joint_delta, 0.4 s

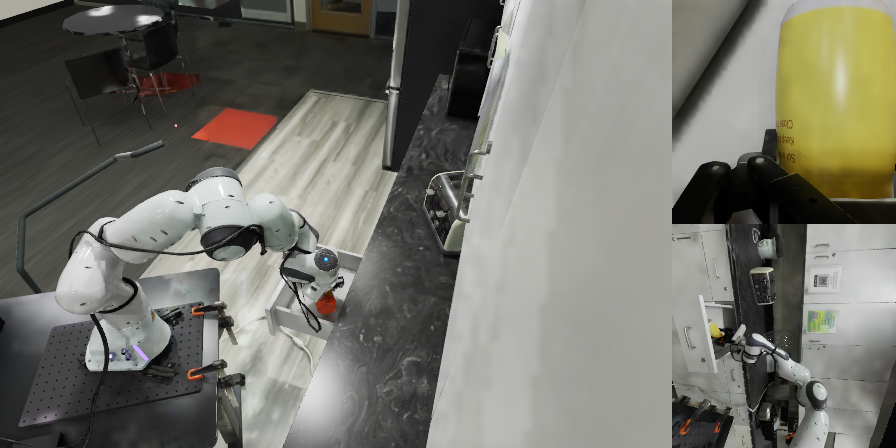R joints -10 56 22 -113 25 169 69, 558 177 -129, 3 41 -91, 100 -4 2, 73. Camera 401 -735 1050, 16 72 -68, 98 -22 0

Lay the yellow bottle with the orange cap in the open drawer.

R523508484506498496514460
